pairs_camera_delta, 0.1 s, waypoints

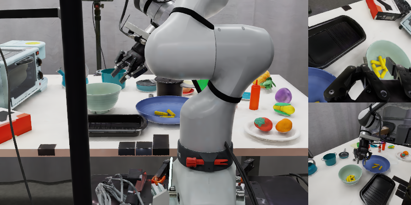R -131 -92 1369, -67 74 -13, -67 -51 54, 44. Camera 480, 0 -95 -31

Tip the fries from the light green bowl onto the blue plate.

position x=-1 y=+2 z=-8 rotation rx=-0.4 ry=+0.1 rz=-0.2 grip=+1
